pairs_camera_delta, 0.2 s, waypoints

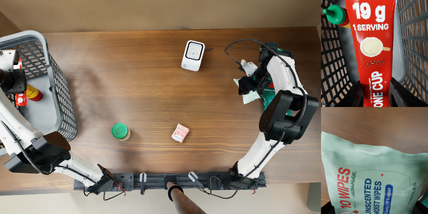R 386 -74 896, -1 36 93, 95 -29 12, 65. L -458 -63 654, -20 8 98, 97 -11 20, 27. Camera 912, 0 -31 -95

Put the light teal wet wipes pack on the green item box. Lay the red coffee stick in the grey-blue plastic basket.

R: position x=+28 y=-4 z=-10 rotation rx=+2.4 ry=+1.3 rz=+2.3 grip=-1 | L: position x=-20 y=+16 z=+42 rotation rx=-5.1 ry=+4.4 rz=-1.3 grip=-2
